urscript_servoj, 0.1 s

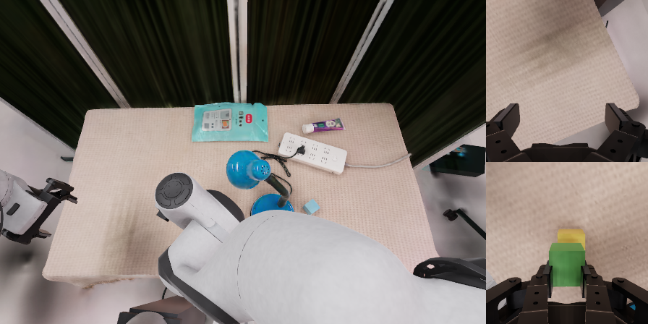R joints 31 14 19 -139 -10 150 -55, 306 128 84, -1 -2 -100, 93 -38 0, 25. L joints 20 -32 19 -161 13 130 95, 271 459 218, 0 0 -100, -93 38 0, 83. Camera 187 -4 840, 40 6 -92, 10 -99 -2
servoj([0.5388, 0.2375, 0.3361, -2.4251, -0.1715, 2.6209, -0.9562]) # right
rq_move(181) # right
servoj([0.3435, -0.5525, 0.3388, -2.8158, 0.2268, 2.2763, 1.6547]) # left
rq_move(7) # left

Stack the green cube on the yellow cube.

servoj([0.5431, 0.2687, 0.3259, -2.4183, -0.1899, 2.6605, -0.9449]) # right
rq_move(254) # right
servoj([0.3435, -0.5525, 0.3386, -2.8158, 0.2258, 2.2763, 1.6547]) # left
rq_move(6) # left
